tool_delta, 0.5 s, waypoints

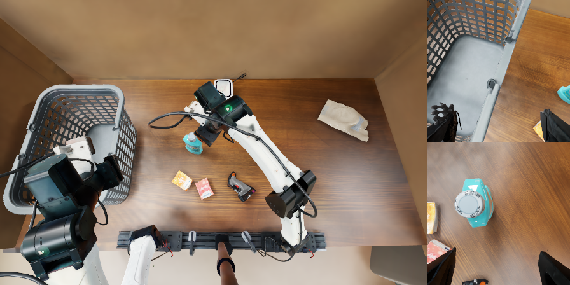R -27 665 303, -29 93 20, 54 -1 84, 70. L -299 520 144, -24 69 68, 94 0 33, 72. Camera 885, 0 93 36, 100 0 0

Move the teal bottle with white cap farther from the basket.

R515480523506495484501 L500500500500500500501
